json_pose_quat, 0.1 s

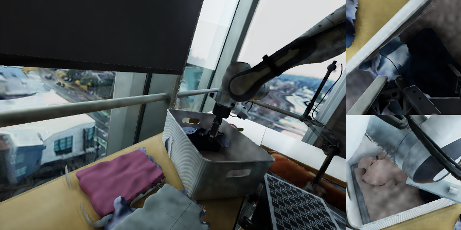R 612 -142 85, 0 0 -100, -31 95 0, 57. Camera 376 561 408, 53 -77 -35, -74 -62 25
{"arm": {"position": [0.612, -0.142, 0.085], "rotation": [0.001, -0.158, 0.987, 0.001], "gripper": 0.057}}

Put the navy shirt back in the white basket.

{"arm": {"position": [0.611, -0.140, 0.090], "rotation": [0.001, -0.159, 0.987, 0.003], "gripper": 0.056}}
